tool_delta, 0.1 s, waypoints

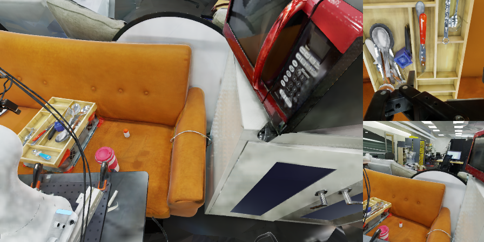R -811 692 581, 3 98 17, -99 0 15, 87. Camera 1092, 0 80 61, 100 0 0

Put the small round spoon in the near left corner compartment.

done
